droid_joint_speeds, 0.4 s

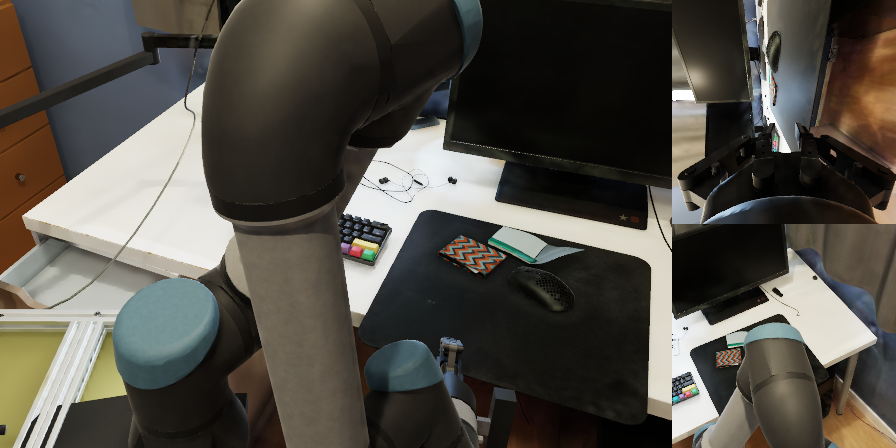R joints -223 -65 146 -112 -36 -61, 129 -353 62, 93 -18 -31, -30 10 -95, 31. Camera -502 -176 785, 80 -2 -60, -2 -100 0

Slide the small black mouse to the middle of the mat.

[0.62, -0.10, 0.11, -1.66, -0.03, 1.94, 0.48]
